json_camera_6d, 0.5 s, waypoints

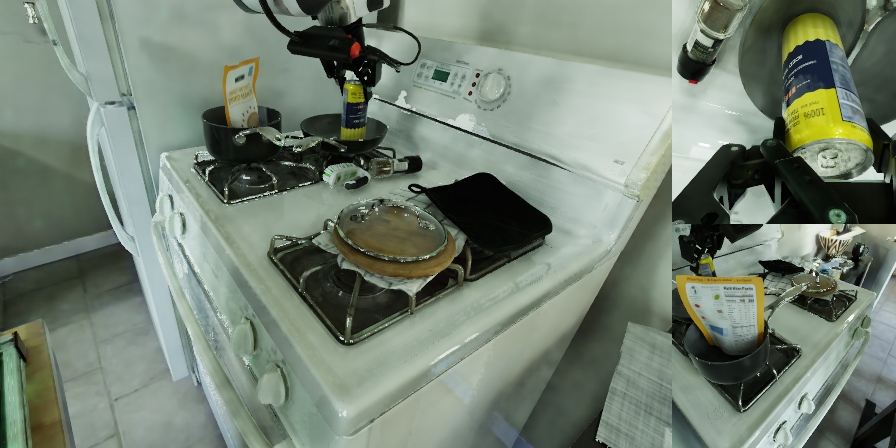R 46 -286 816, 22 56 80, -82 -34 47, 58. Camera 353, 5 -85 -53
{"arm": {"position": [0.046, -0.286, 0.816], "rotation": [-0.536, 0.751, -0.385, -0.815, -0.341, 0.468], "gripper": 0.058}}

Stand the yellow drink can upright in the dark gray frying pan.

{"arm": {"position": [0.047, -0.273, 0.827], "rotation": [-0.535, 0.759, -0.369, -0.814, -0.347, 0.467], "gripper": 0.018}}
